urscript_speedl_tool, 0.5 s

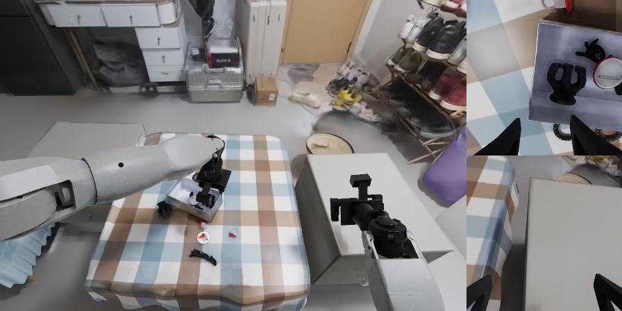R 355 596 376, 9 58 81, 99 -15 0, 89. L -54 689 470, 1 100 1, -96 1 28, 43. Base. Camera 783, 1 73 68, 100 -2 0

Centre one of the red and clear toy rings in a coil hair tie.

speedl(in_tool([0.000, 0.000, 0.000, 0.00, 0.00, 0.00]), a=5) # right
rq_move(2) # right
speedl(in_tool([0.173, -0.184, 0.008, 0.02, 0.02, 0.56]), a=5) # left
rq_move(129) # left
set_base([0.000, 0.000, 0.000])
